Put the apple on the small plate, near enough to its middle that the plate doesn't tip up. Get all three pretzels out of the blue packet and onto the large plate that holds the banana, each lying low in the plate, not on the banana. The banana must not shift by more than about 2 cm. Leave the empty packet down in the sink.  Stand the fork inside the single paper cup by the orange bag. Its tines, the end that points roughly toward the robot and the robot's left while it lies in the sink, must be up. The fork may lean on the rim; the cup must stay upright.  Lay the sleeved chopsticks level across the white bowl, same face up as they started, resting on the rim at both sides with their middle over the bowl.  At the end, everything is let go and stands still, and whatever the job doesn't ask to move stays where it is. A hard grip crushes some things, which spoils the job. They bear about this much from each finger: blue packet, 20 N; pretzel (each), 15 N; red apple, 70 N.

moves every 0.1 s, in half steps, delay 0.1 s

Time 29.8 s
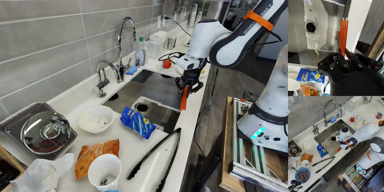C537 R559608393499600503596502470024e632459358

R409496465496494499490
R423504469496496499490
R419506465493496497490
R415508464493494497490
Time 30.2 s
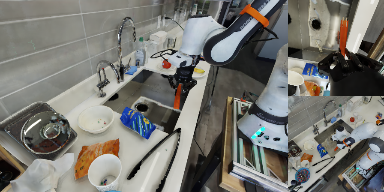C537 R549604390499600503597502474024e629460358

R402504462493494497490
R419508467493496497490
R417510464493496497490
R412510462493494497490
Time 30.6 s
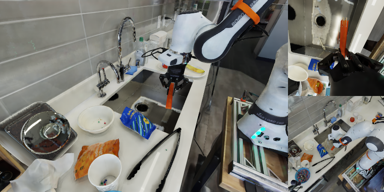C537 R538602388499600503597502478024e623460359

R402506460494494499490
R419510463494496499490
R417512464493496497490
R412512462493494497490
